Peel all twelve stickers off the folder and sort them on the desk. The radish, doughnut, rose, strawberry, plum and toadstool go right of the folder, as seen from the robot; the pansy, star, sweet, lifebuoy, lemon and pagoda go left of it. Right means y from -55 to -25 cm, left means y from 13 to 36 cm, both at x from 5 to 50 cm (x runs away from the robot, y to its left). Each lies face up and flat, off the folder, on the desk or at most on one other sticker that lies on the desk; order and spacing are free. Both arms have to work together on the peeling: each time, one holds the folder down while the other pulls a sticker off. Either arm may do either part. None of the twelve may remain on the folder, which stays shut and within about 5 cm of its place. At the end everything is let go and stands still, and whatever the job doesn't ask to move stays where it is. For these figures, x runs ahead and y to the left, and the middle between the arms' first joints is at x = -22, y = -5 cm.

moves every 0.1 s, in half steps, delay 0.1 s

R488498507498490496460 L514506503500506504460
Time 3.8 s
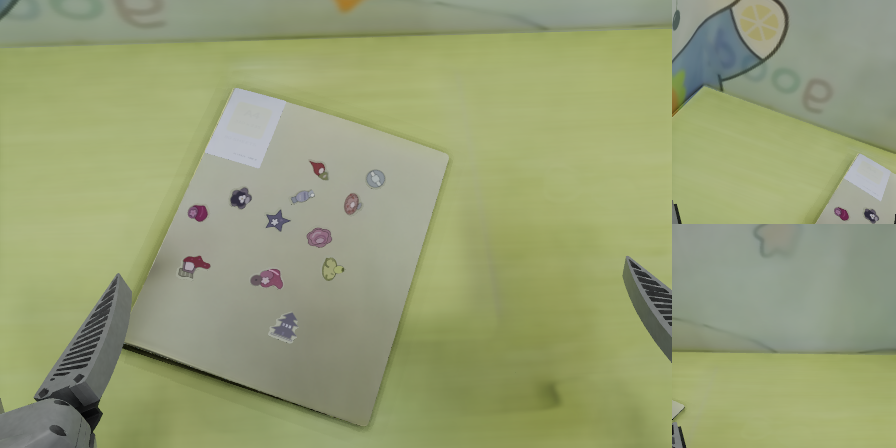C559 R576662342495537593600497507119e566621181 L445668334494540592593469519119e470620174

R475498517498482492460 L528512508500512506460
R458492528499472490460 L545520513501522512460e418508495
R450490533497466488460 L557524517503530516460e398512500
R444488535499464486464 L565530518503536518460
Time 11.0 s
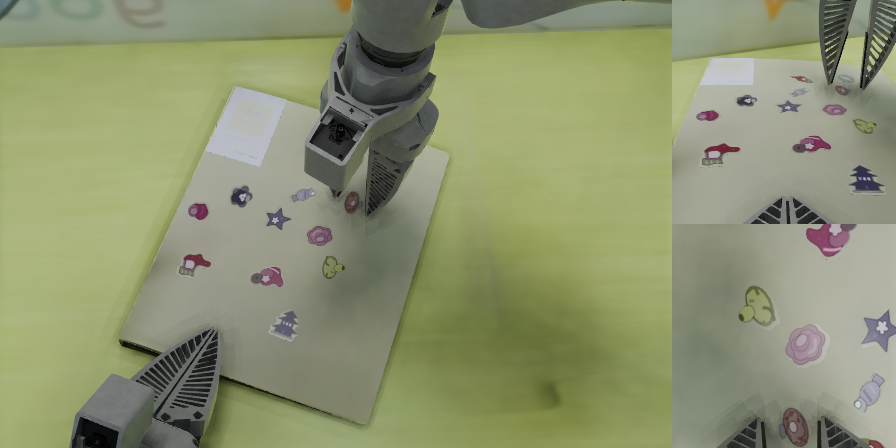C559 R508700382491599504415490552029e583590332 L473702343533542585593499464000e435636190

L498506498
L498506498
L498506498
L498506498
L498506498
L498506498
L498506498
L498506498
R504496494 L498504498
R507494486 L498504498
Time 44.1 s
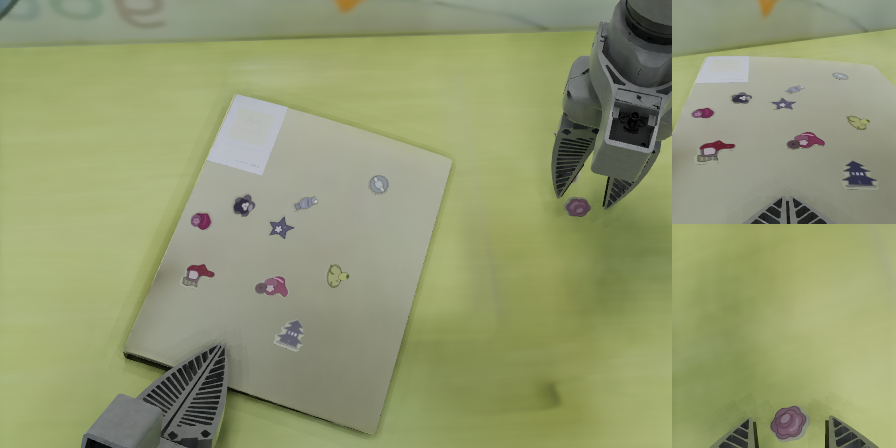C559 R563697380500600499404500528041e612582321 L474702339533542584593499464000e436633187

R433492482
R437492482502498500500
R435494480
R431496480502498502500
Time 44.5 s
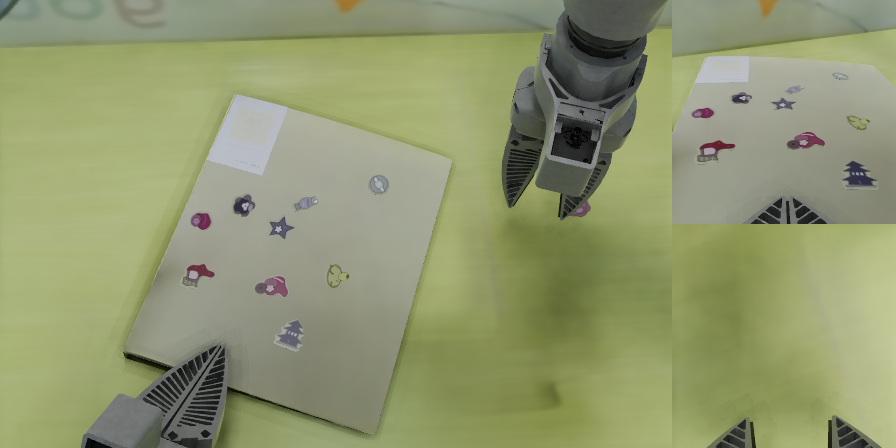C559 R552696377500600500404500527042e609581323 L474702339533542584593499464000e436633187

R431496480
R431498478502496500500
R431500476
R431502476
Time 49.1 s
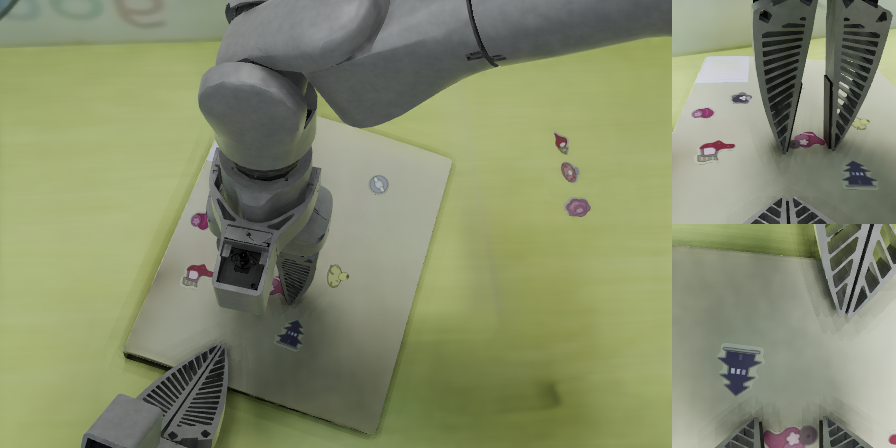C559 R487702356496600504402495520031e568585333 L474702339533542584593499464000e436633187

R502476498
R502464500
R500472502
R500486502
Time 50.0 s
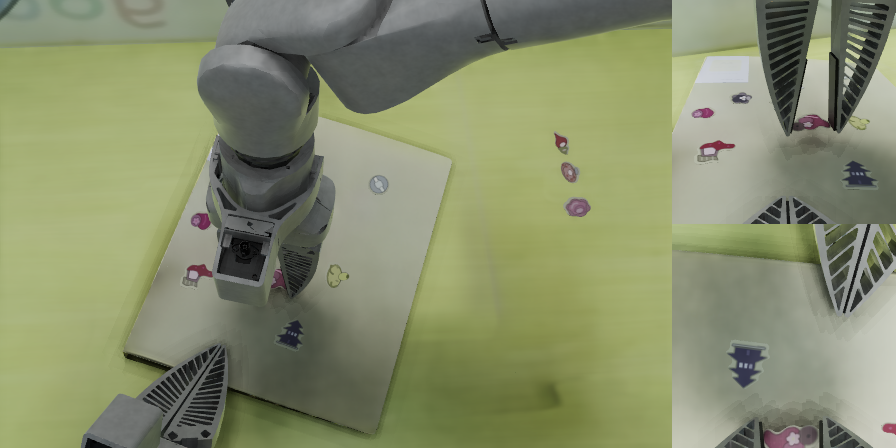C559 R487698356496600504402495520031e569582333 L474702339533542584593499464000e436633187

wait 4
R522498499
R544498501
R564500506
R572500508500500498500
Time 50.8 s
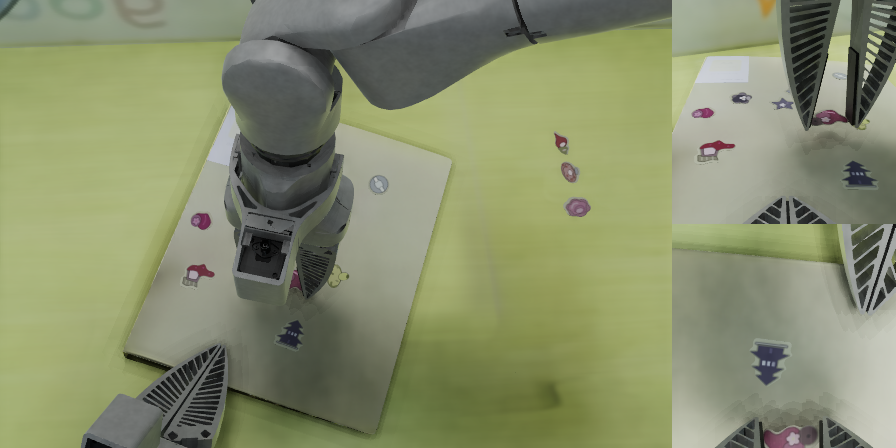C559 R493697355496600503402495520031e574581333 L474702339533542584593499464000e436633187

R568500506
R568500506
R572500506
R570500506498500500500
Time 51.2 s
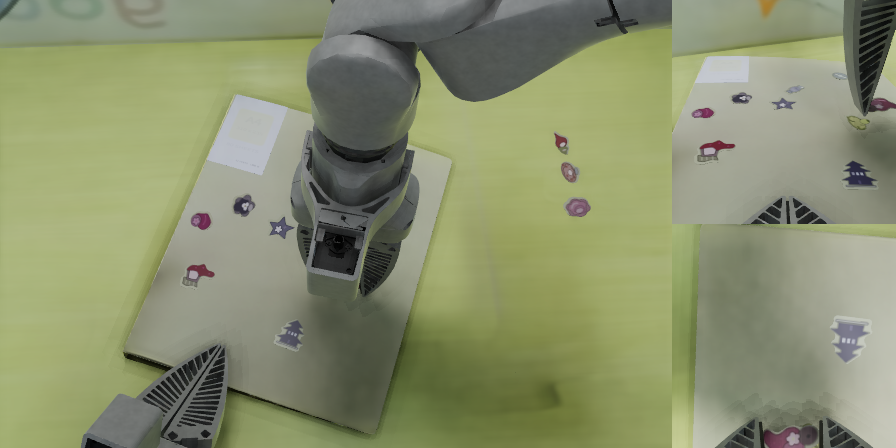C559 R509697356497600503402496520031e586577331 L474702339533542584593499464000e436633187

R570500506
R574502506
R572502506500500498500
R570502506e553504479
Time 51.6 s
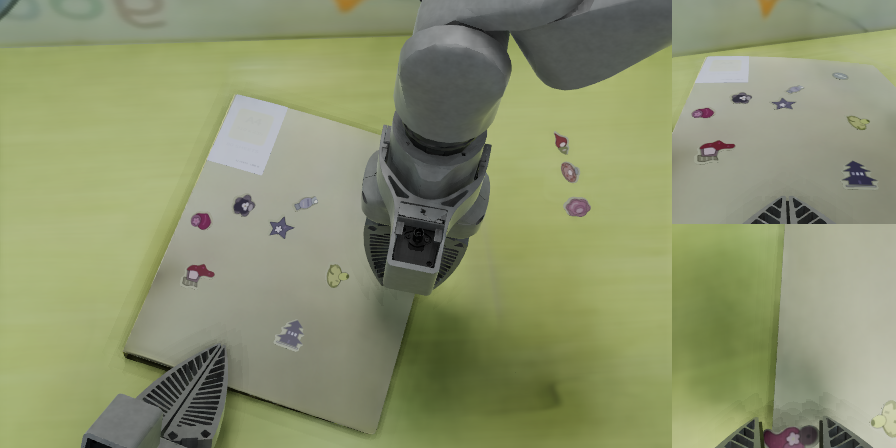C559 R523697357498600501402497520031e598575328 L474702339533542584593499464000e436633187

R572502504e558508475
R572506500
R574508500498500498500
R572506504
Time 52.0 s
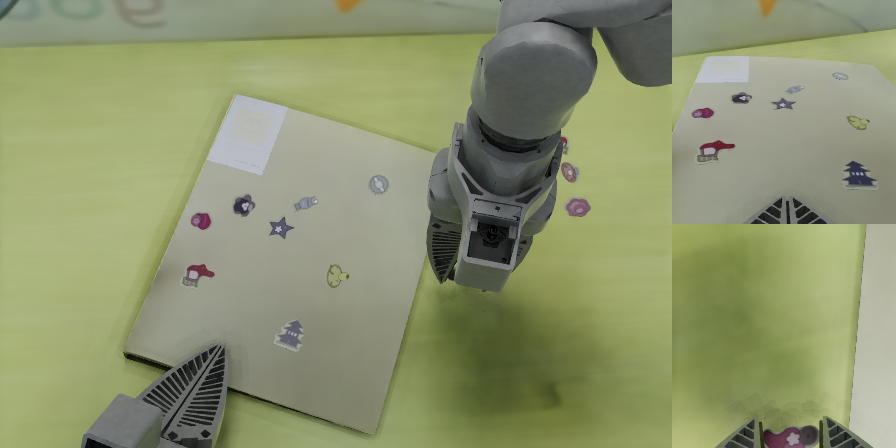C559 R535698357498600501402498520031e607575324 L474702339533542584593499464000e436633187

R570506504
R570506502
R570508502498500498500
R568508504e540518470
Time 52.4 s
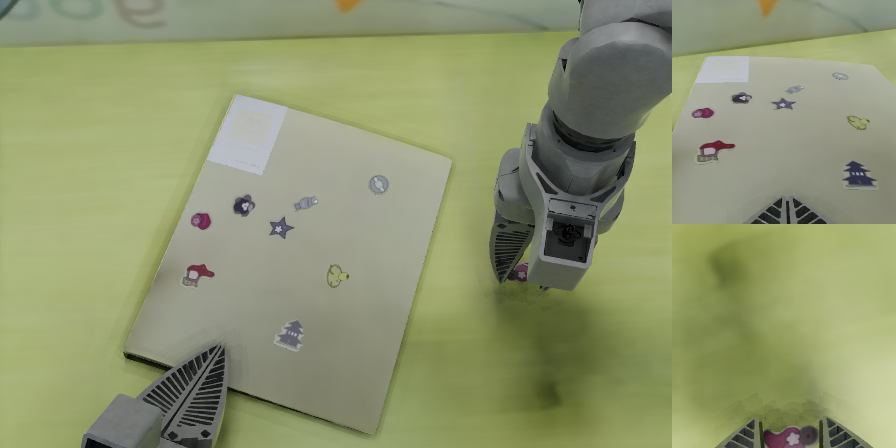C559 R551699358499600500402499520031e616576317 L474702339533542584593499464000e436633187

R570514506e540524466
R568522498
R558520495
R542522498
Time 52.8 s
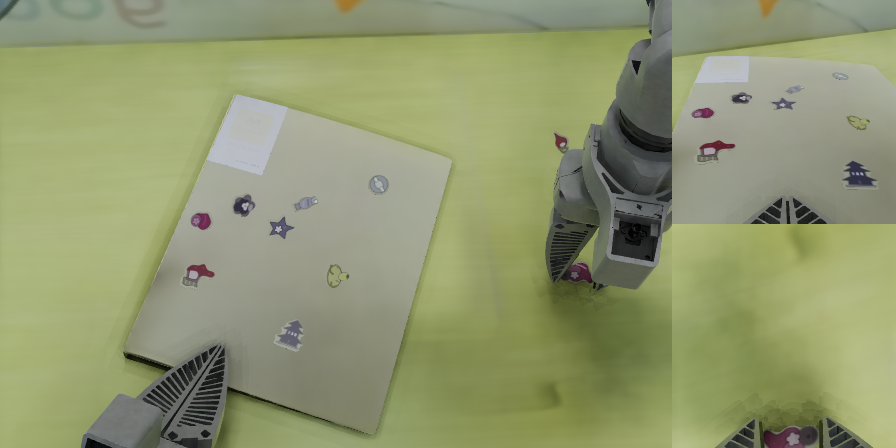C559 R564702358500600500402500520031e623578312 L474702339533542584593499464000e436633187

R530526502
R518520499
R508510494498500498514
R504504496498498498511
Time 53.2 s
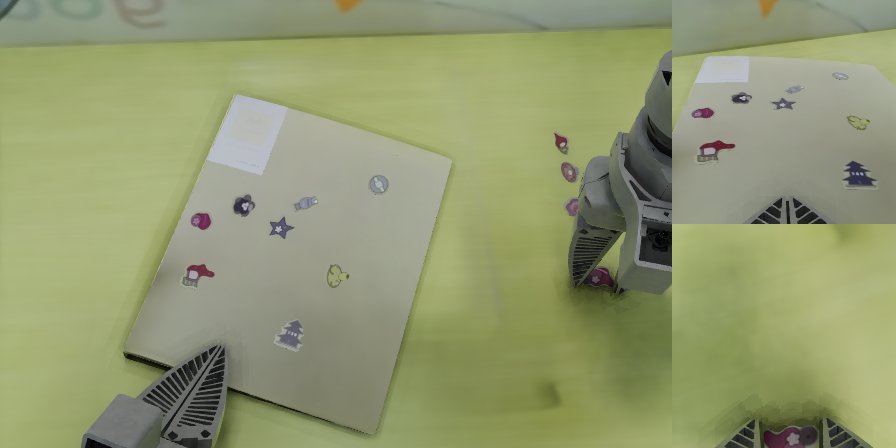C559 R568704359500600500402500520034e624579310 L474702339533542584593499464000e436633187

R502496496498498500506
R500490494
R502472498
R500458498
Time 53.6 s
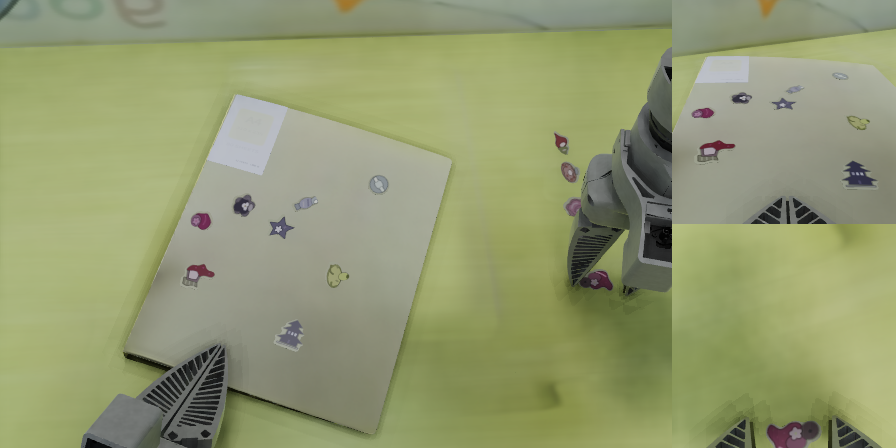C559 R568702359500600499402500520042e625578310 L474702339533542584593499464000e436633187

R500472500
R498490500e504504494
hold
R502506494
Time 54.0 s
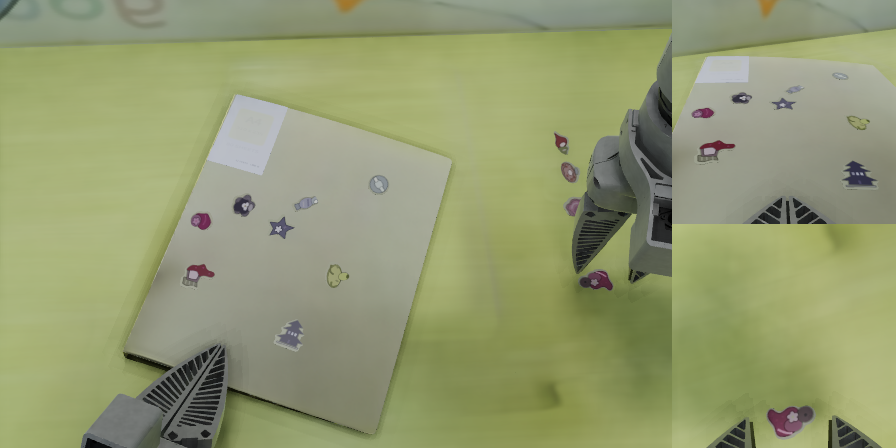C559 R568697359500600500402500520042e625577309 L474702339533542584593499464000e436633187

R502506496
R502504498
hold
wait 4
R476496505502500500495
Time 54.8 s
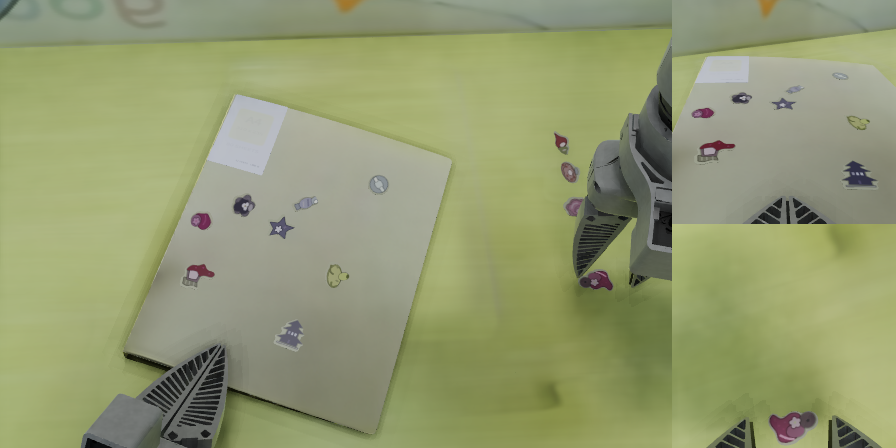C559 R568698359500600499402500520042e625578310 L474702339533542584593499464000e436633187

R451494509502500500495
R433492510502502500493
R429494510502502498494
R427494510
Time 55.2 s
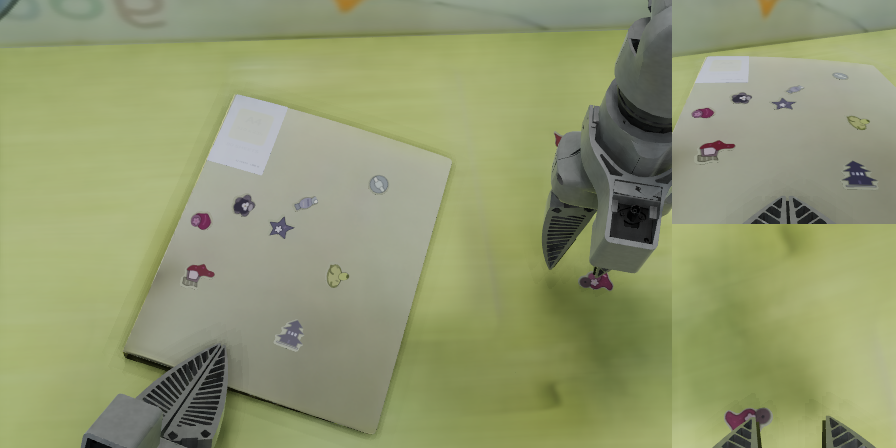C559 R559697361500600501402500520033e621577314 L474702339533542584593499464000e436633187

R427494510502500500500
R429496512504500500500
R427496510
R454498505
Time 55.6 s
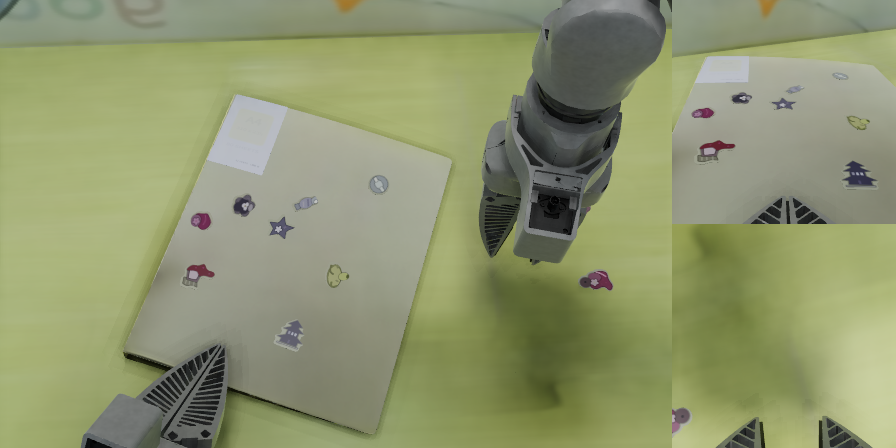C559 R542695364500600504402499520031e611577321 L474702339533542584593499464000e436633187

R456500505502500498500
R439498508
R425496510502500500500
R454500505
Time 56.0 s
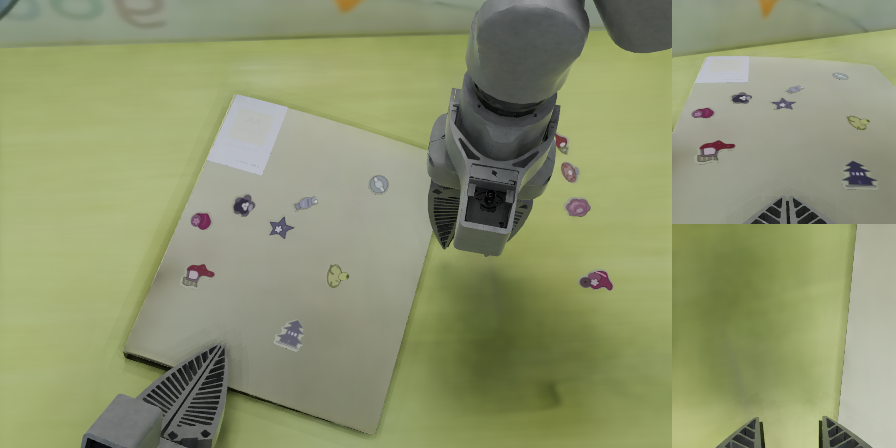C559 R531694366500600505402499520031e602577326 L474702339533542584593499464000e436633187

R454500505502500498500
R439498508
R425498510502502500500
R454502505
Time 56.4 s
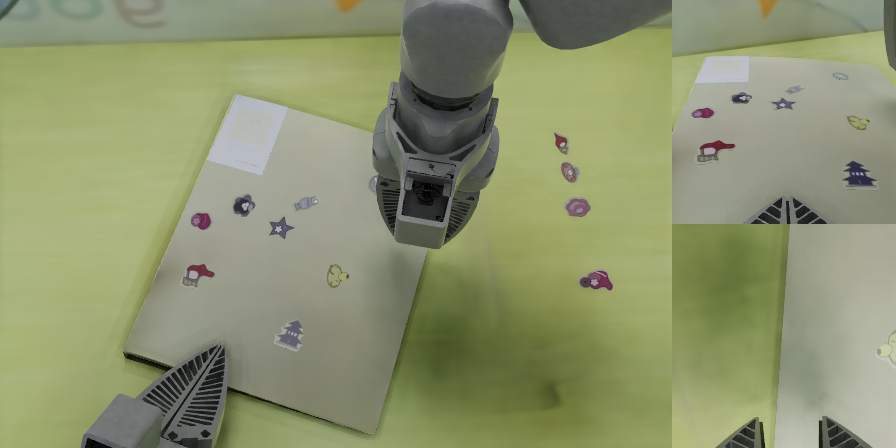C559 R521694368501600507402499520031e594578329 L474702339533542584593499464000e436633187

R454502503502500500500e455494511
R439500508e441496513
R425496514504500500500
R450496507
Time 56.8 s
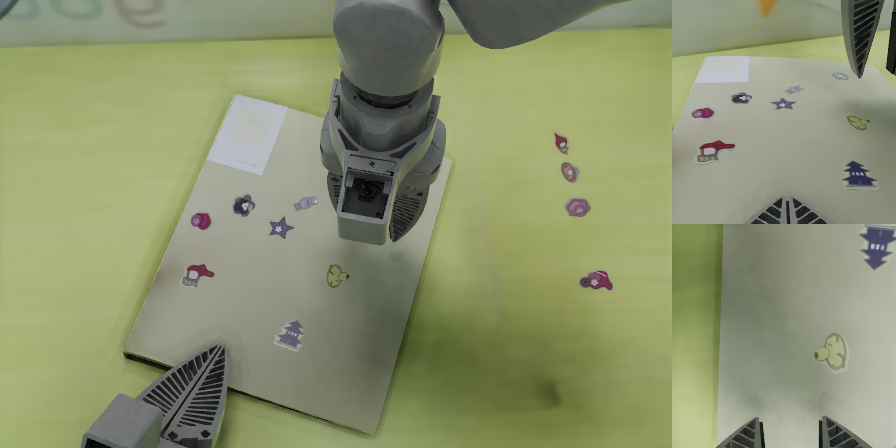C559 R510694370501600508402499520031e584579332 L474702339533542584593499464000e436633187

R452502503
R439502508502502498500
R426502506
R452502501
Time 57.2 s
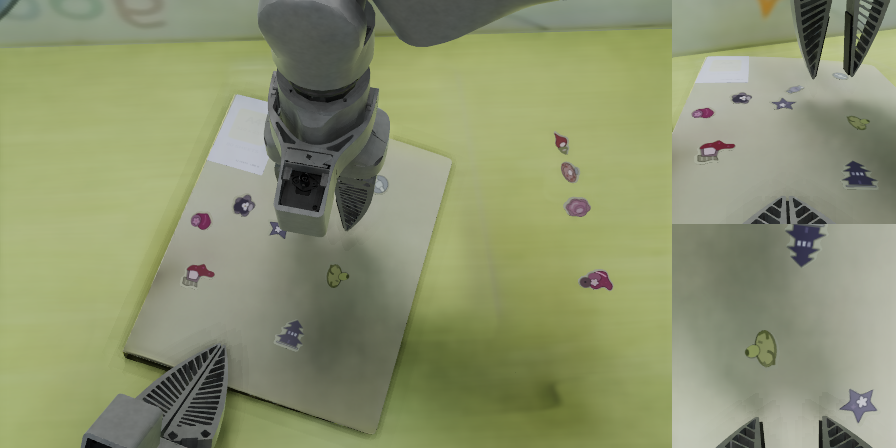C559 R499694373501599511402499520031e574582333 L474702339533542584593499464000e436633187

R452504501500500500500e450500497
R438504504502500500500e436506492
R421500511
R448502501
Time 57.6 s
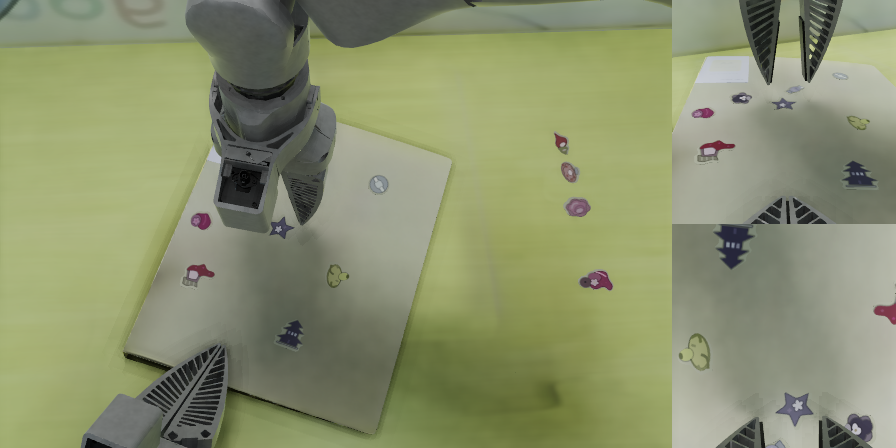C559 R488694375501599512402499520031e562584332 L474702339533542584593499464000e436633187

R454508497500500500500
R450510503
R446510501502500500500
R454508499e451520481
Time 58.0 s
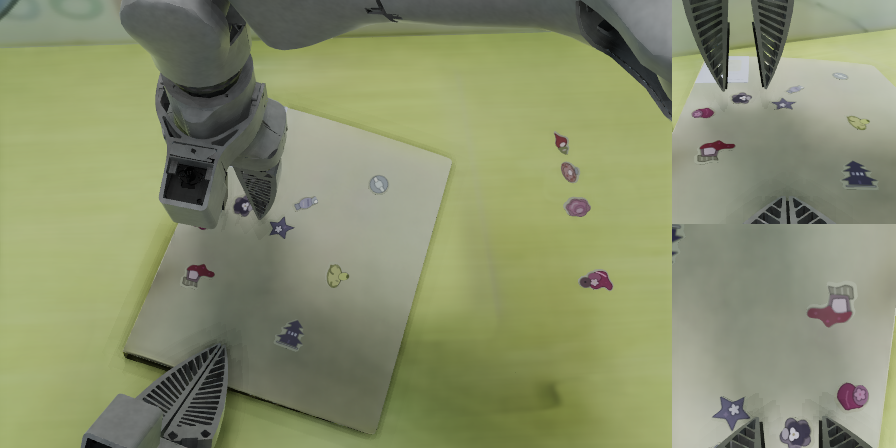C559 R478696377501599513402499521031e552589329 L474702339533542584593499464000e436633187

R468504498
R478508499
R482514497
R484514497
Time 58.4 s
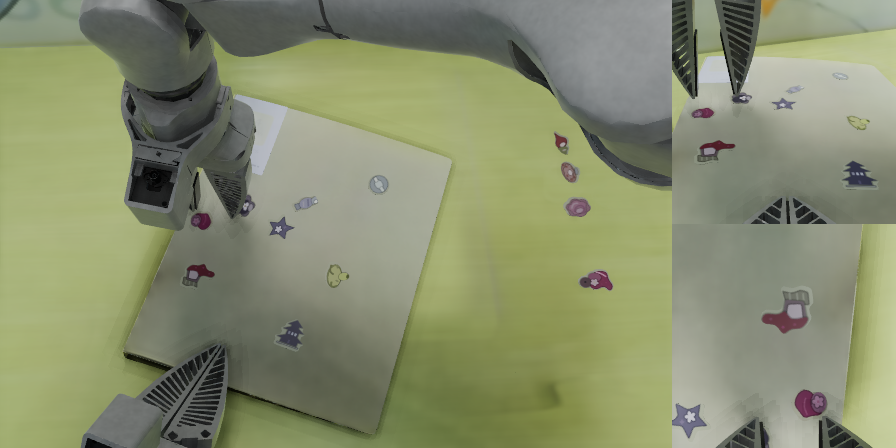C559 R471697377501599514402498521031e543594325 L474702339533542584593499464000e436633187

R488512497
R492510500
R494508500
R498510500
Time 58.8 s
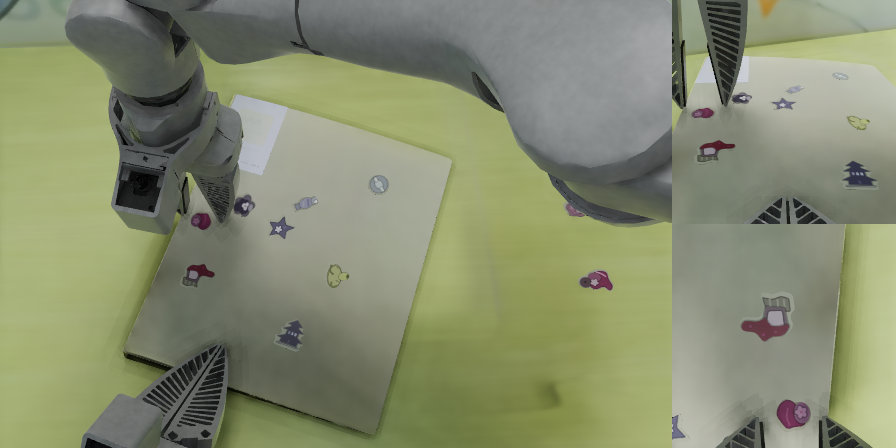C559 R469699377501599514402498520031e540597323 L474702339533542584593499464000e436633187

R502510498e502506500
R502510498e504504502
R500508500
R496504498
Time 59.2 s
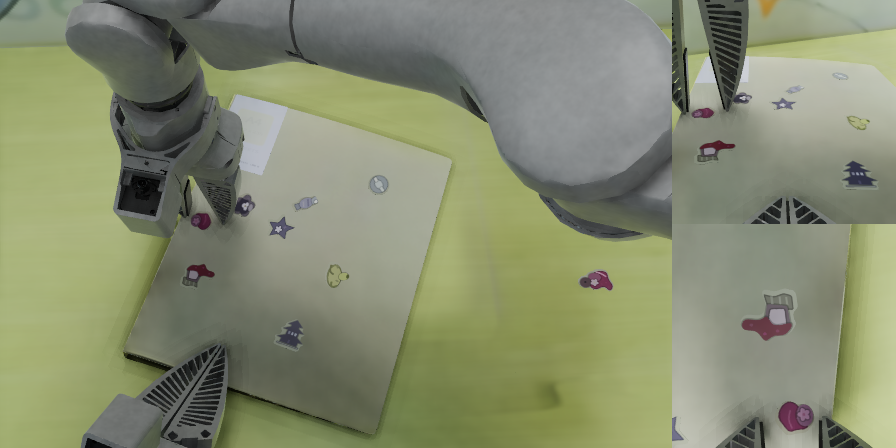C559 R470700378502599514402499520031e539598322 L474702339533542584593499464000e436633187

R496502496
R498502496e508500504
R498502496
R498502496
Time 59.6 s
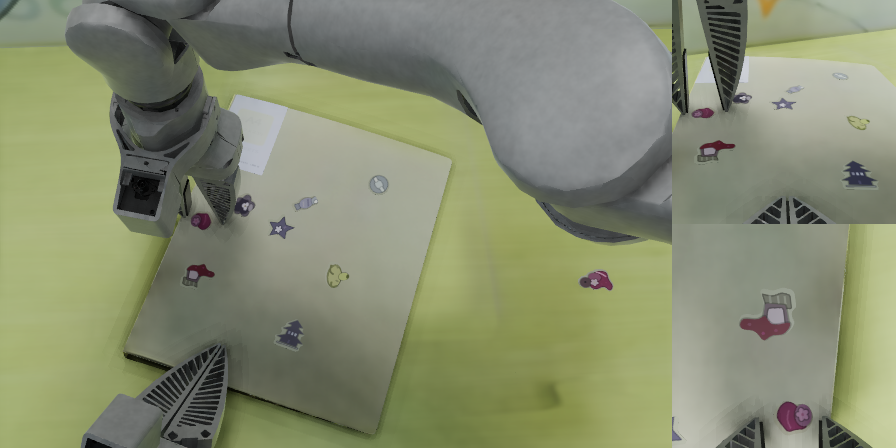C559 R469700378502599514402499520031e539599322 L474702339533542584593499464000e436633187

R498502496
R498502496
R498502496
R498502496
R498502496
R498502496
R498502496
R498502496
R498502496
R498504496
R498504496500500500495
R498502496500500502495
R498498494500498502493
R494498496500498502493
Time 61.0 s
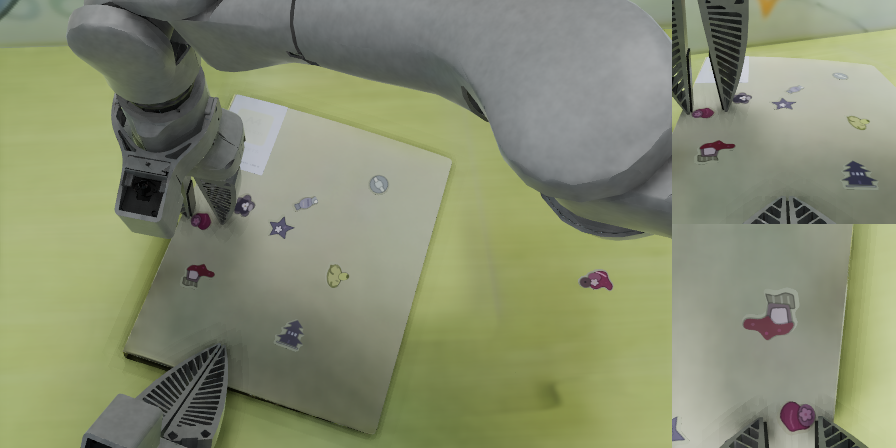C559 R470700378501599515402498520025e539598322 L474702339533542584593499464000e436633187

R496498496500500500493e496506496
R498498498500502500493
R502502498498502500495
R502502500500500500495
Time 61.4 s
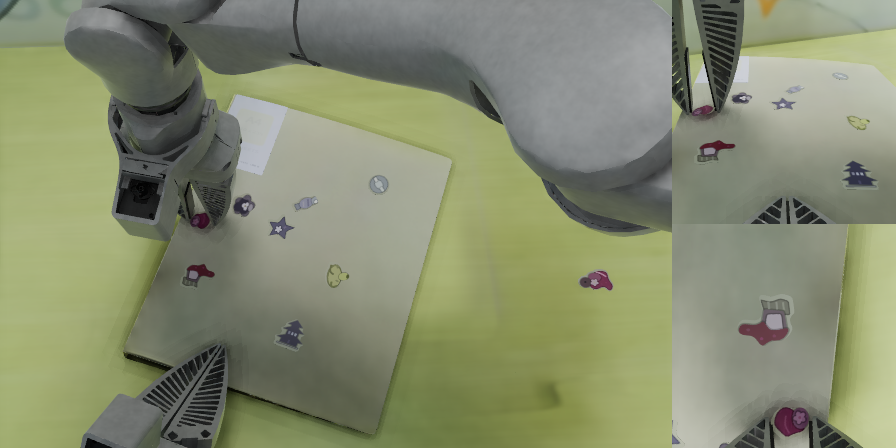C559 R469700377501599515402498520020e540598323 L474702339533542584593499464000e436633187

R500498498500500500507
R500494500
R502490502
R502486502
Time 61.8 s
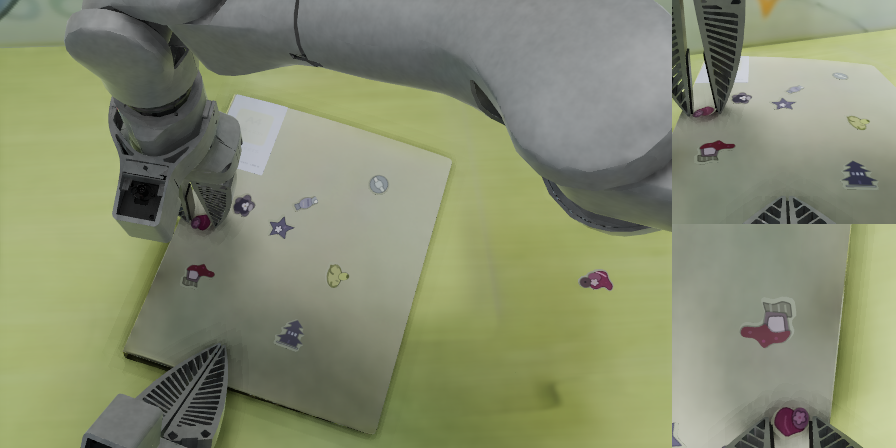C559 R469700377501599514402499519020e540598323 L474702339533542584593499464000e436633187

R500476500
R498466500
R498474502
R500488502
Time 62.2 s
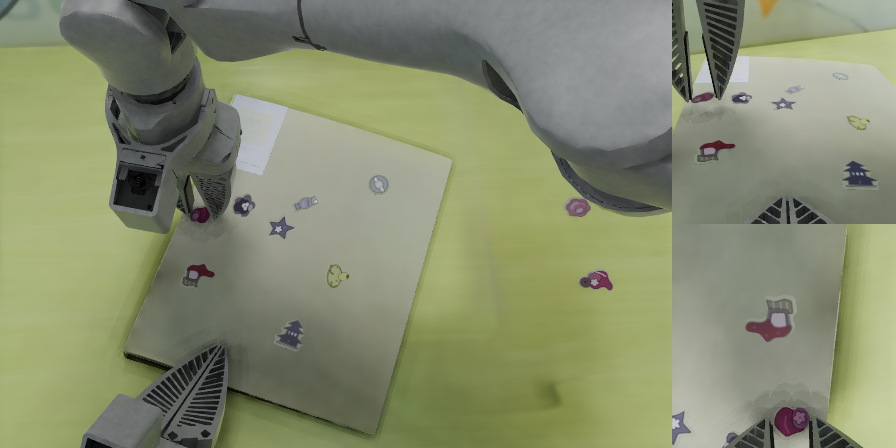C559 R469696377501599514402499520020e541595324 L474702339533542584593499464000e436633187

hold
hold
hold
hold
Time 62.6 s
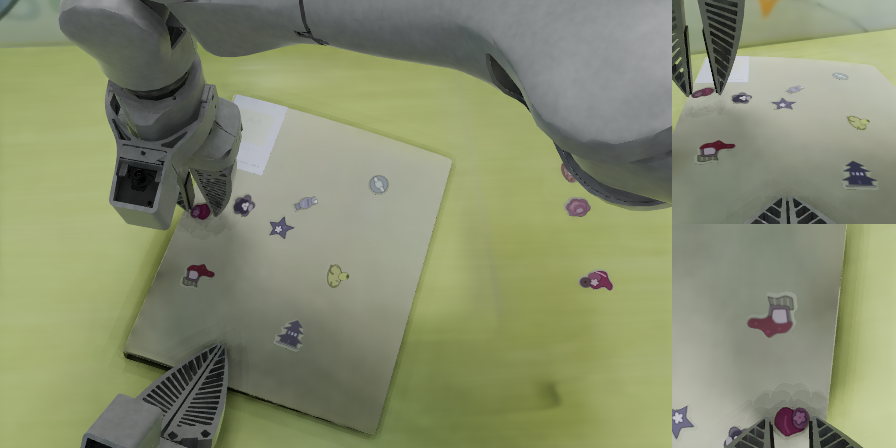C559 R469695377501599514402498520020e543594325 L474702339533542584593499464000e436633187

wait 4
R524500499498502500500
R548500497498504500500
R566498502498506502500
R576498504498508500500
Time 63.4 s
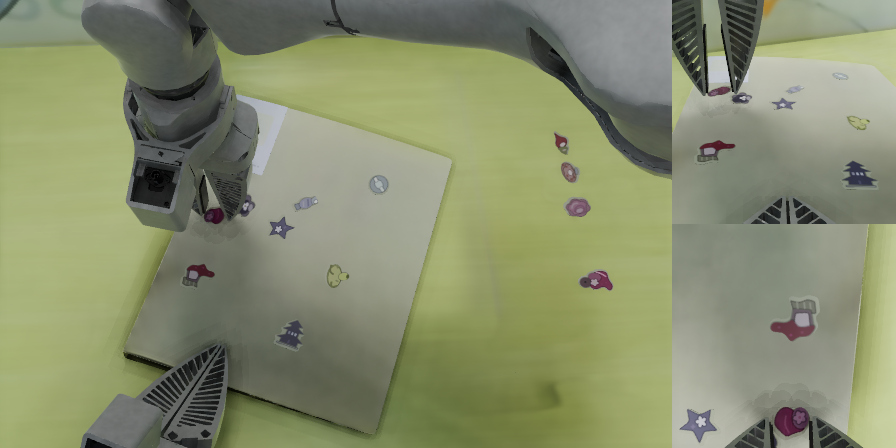C559 R475695375501599513402498521020e548591328 L474702339533542584593499464000e436633187

R578498505498510500500
R576500502498508502500
R578500503498508502500
R578500503498508500500e564464508
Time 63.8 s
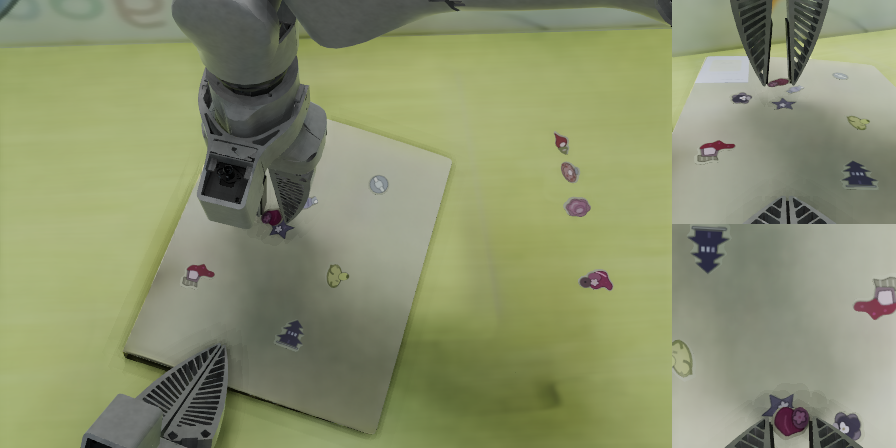C559 R490695375501599511404498526020e562585332 L474702339533542584593499464000e436633187

R548500503e536470502
R546498505500504500500
R562502500498506502500
R576504500498510502500
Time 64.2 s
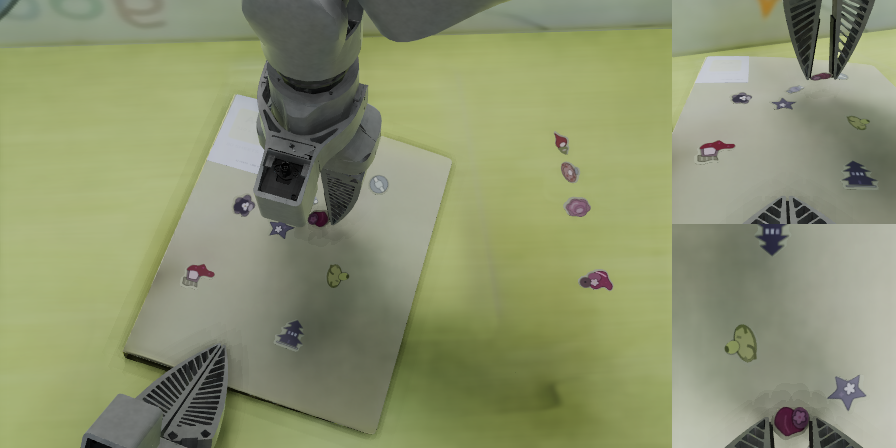C559 R503696374502600509405499531020e573579333 L474702339533542584593499464000e436633187

R548500503500506500500
R548500501498506500500
R564504500498506502500
R576506498498508502500
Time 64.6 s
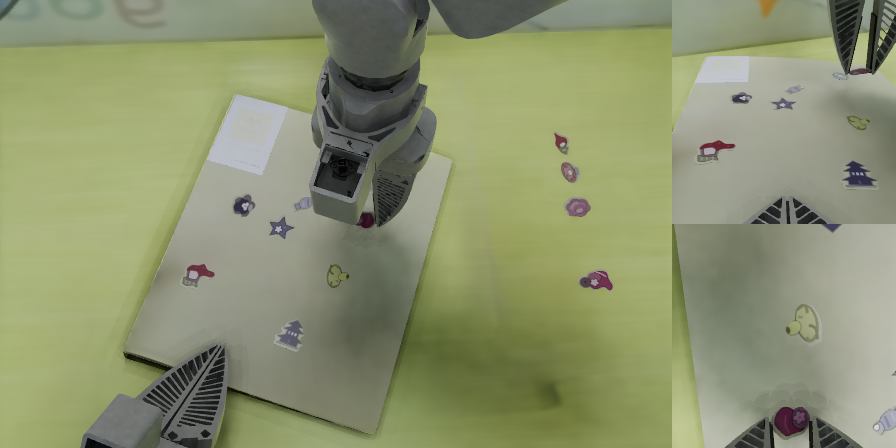C559 R514696374501600507407499536020e583577332 L474702339533542584593499464000e436633187

R546502501
R548502503498504500500
R564506502498506500500
R576506500498506500500
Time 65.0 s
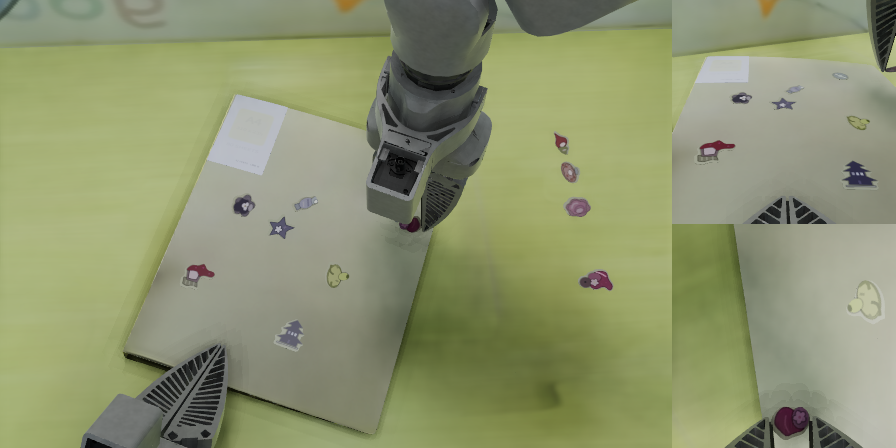C559 R526697373501600505408499540020e592575330 L474702339533542584593499464000e436633187

R546502501
R546504501500504502500
R562508498498506502500
R576508498498506500500
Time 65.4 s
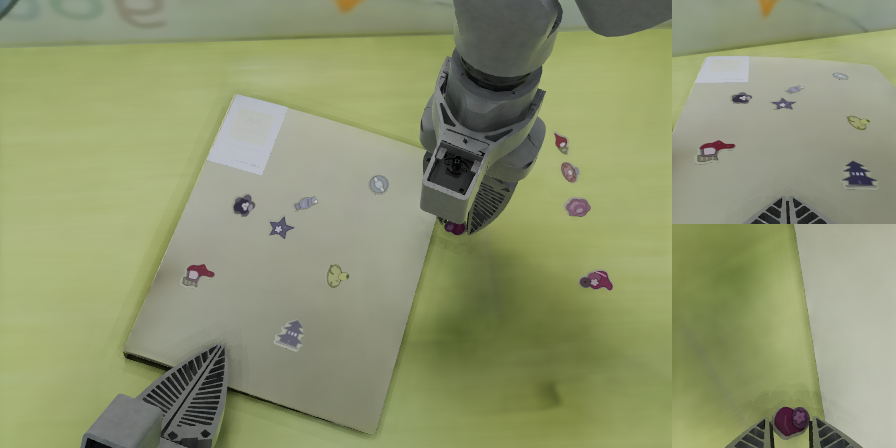C559 R535697373501600504410499543020e599574327 L474702339533542584593499464000e436633187

R546504501
R544506501498504500500e535514482
R562510498498506502500e545518477
R577516492496508502500
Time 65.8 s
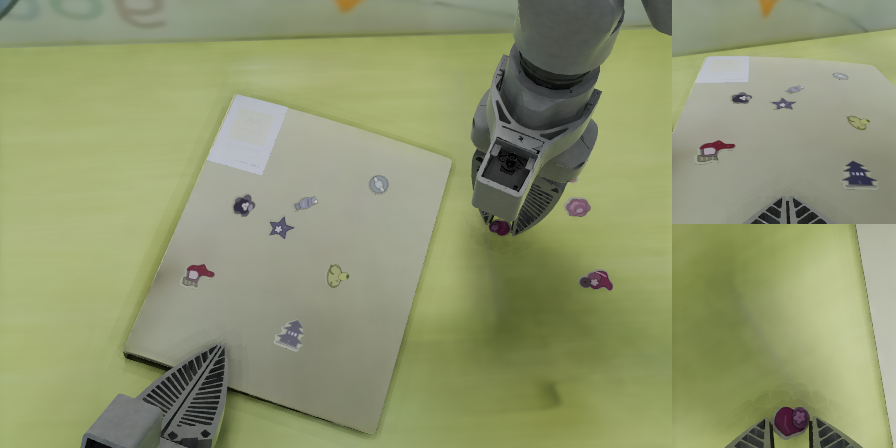C559 R548698373501600503412499547020e608575323 L474702339533542584593499464000e436633187

R548510495
R544510501498504500500
R560516500498504500500
R566518500498506500500
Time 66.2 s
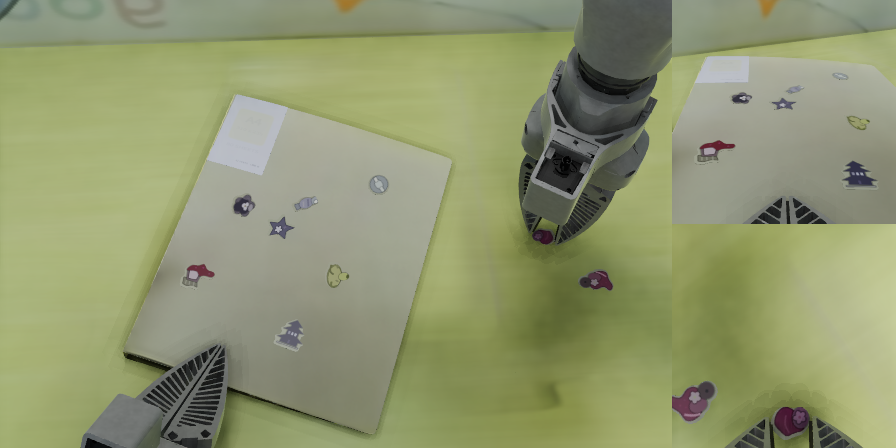C559 R560701371501600500413501550020e614577319 L474702339533542584593499464000e436633187

R538510500
R526516502e517518489
R526524500e515522489
R522522493
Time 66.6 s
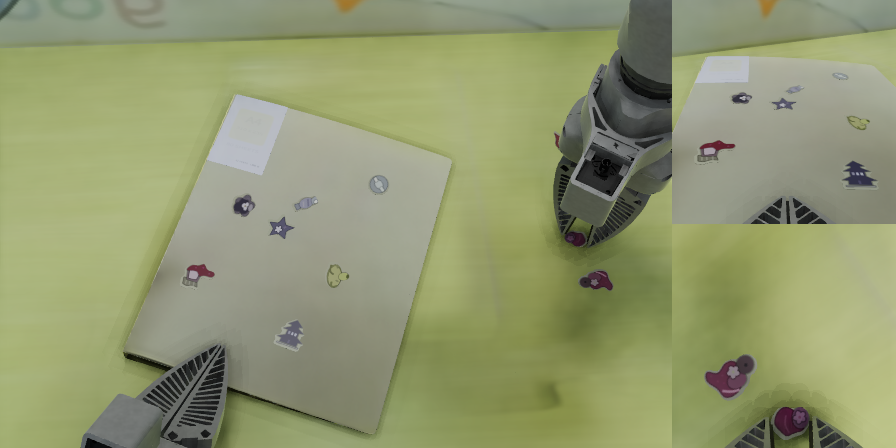C559 R565703372500600500414500552020e617578317 L474702339533542584593499464000e436633187

R510510495498502500514
R504504498500500500511
R504496496500500500506
R502488498
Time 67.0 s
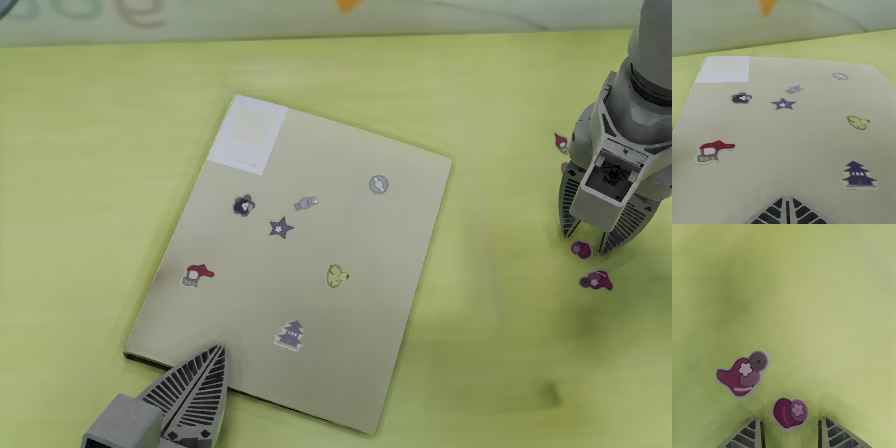C559 R567704371500600500415500552030e619579316 L474702339533542584593499464000e436633187

R504472500
R502460498
R502472500
R500490500
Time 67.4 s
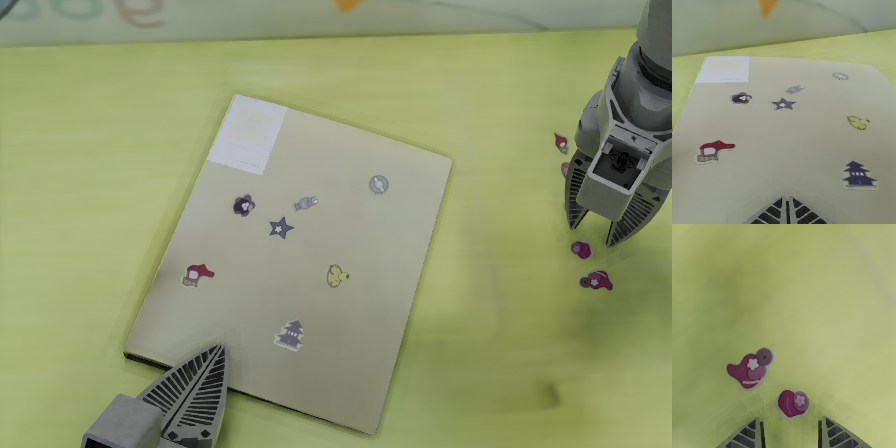C559 R568699372501600500415500553030e620577315 L474702339533542584593499464000e436633187

hold
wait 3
R476498497500502500507
R452494493500504500507
R436494492500504500500
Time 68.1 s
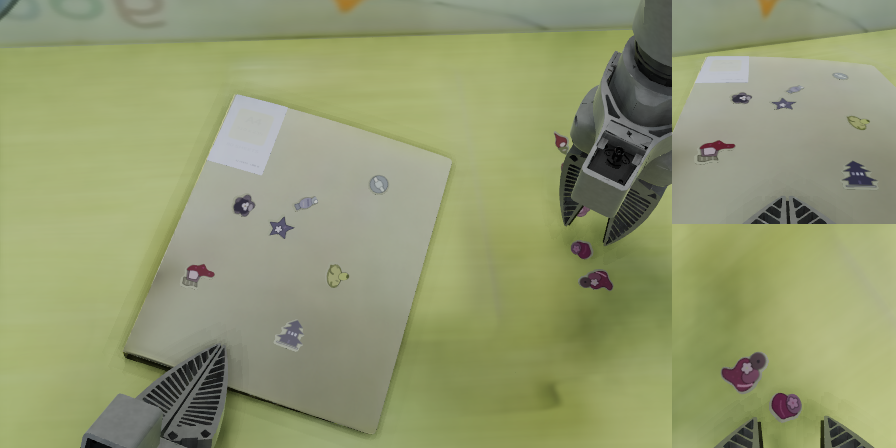C559 R563697371500600500416500554036e618576316 L474702339533542584593499464000e436633187

R430498490500506500500
R430498490500506500500
R431498488500506498500
R429500488500506498500
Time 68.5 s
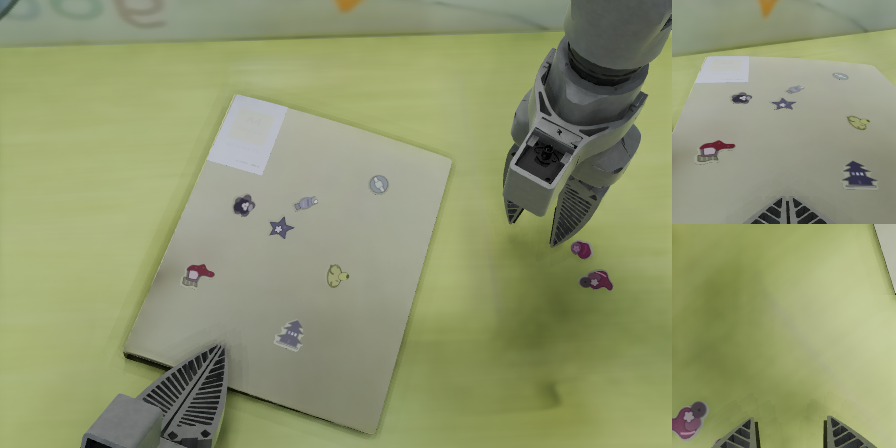C559 R550695370499600500418499557036e612576320 L474702339533542584593499464000e436633187

R429502488500506500500
R457504489
R456504491500504500500
R438502490502508500500
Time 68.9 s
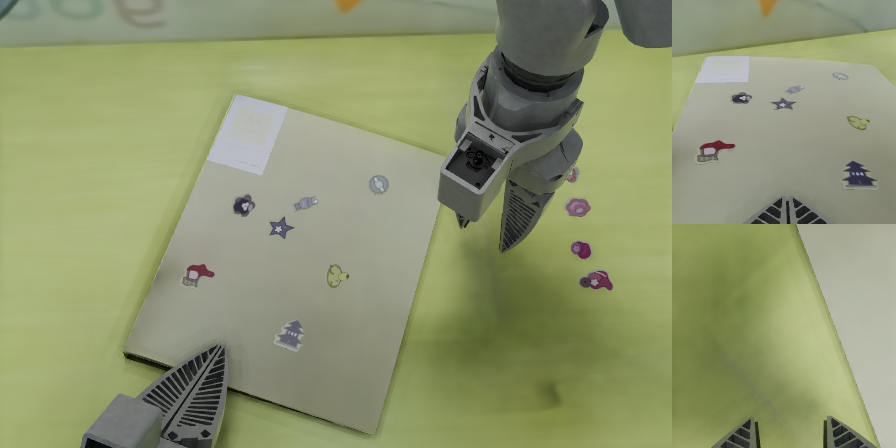C559 R537695368499600500421499561036e604576325 L474702339533542584593499464000e436633187

R426502490502508500500
R454504493
R454504493500504498500
R438502492500506500500
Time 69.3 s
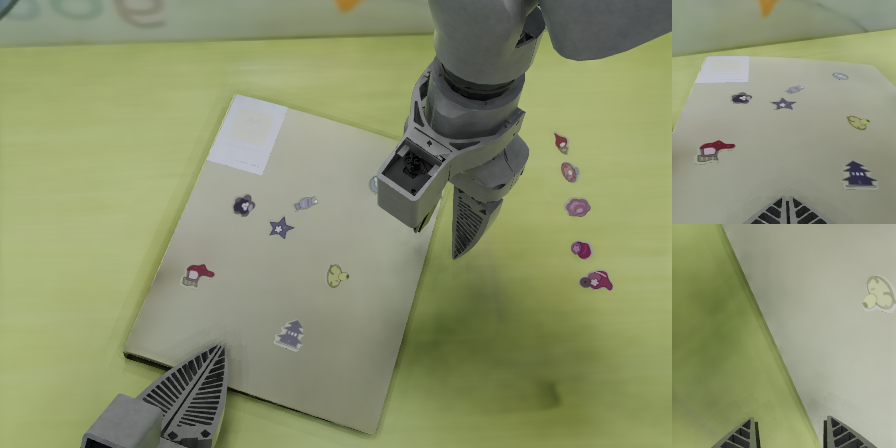C559 R527694367499600501423499564036e597577328 L474702339533542584593499464000e436633187

R426504490502506500500
R456506493
R454506493500504500500
R438504492500506500500
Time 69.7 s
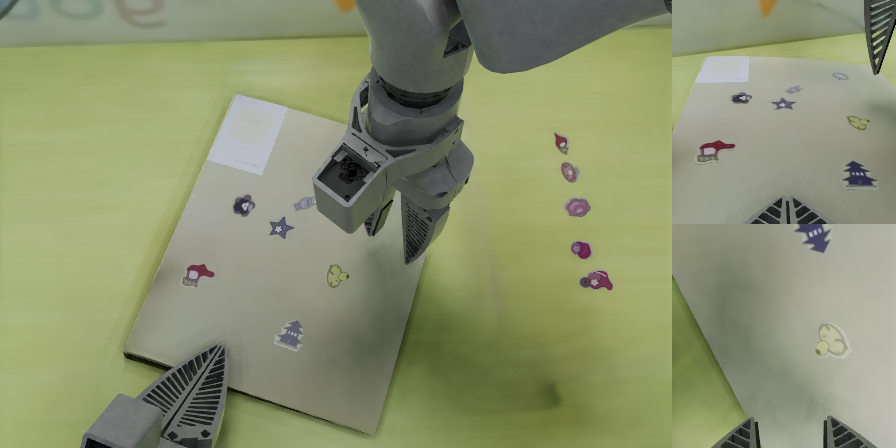C559 R515694365499600502426498567036e587579331 L474702339533542584593499464000e436633187

R426504490500508500500
R454506491
R454508491500504498500
R438506490502506498500
